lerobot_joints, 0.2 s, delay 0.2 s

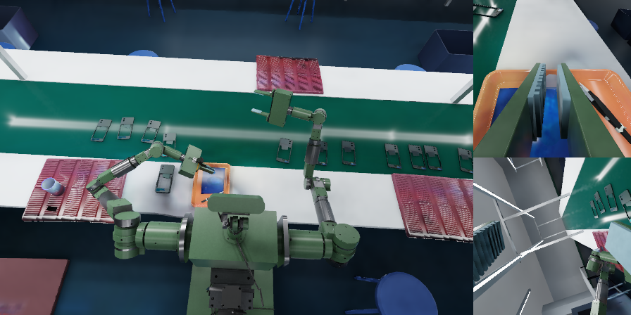R joints 155 -88 -90 -78 73 82 76, 599 -63 385, 34 94 -8, -35 5 -93, 86. L joints -128 -49 143 -119 -98 57 39, 381 132 104, -15 -87 -46, -99 11 12, 10. Camera -193 2 1247, 50 1 -87, 5 -100 2
{"right_j1.pos": 155.4, "right_j2.pos": -88.4, "right_j3.pos": -90.3, "right_j4.pos": -78.0, "right_j5.pos": 72.7, "right_j6.pos": 81.9, "right_j7.pos": 76.1, "right_grip.pos": 100, "left_j1.pos": -127.9, "left_j2.pos": -48.9, "left_j3.pos": 142.6, "left_j4.pos": -118.8, "left_j5.pos": -98.4, "left_j6.pos": 57.1, "left_j7.pos": 39.2, "left_grip.pos": 11}

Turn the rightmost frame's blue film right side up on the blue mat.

{"right_j1.pos": 155.3, "right_j2.pos": -88.5, "right_j3.pos": -90.5, "right_j4.pos": -78.2, "right_j5.pos": 72.5, "right_j6.pos": 81.8, "right_j7.pos": 76.2, "right_grip.pos": 100, "left_j1.pos": -131.7, "left_j2.pos": -46.7, "left_j3.pos": 148.2, "left_j4.pos": -117.8, "left_j5.pos": -101.4, "left_j6.pos": 53.4, "left_j7.pos": -6.5, "left_grip.pos": 8}
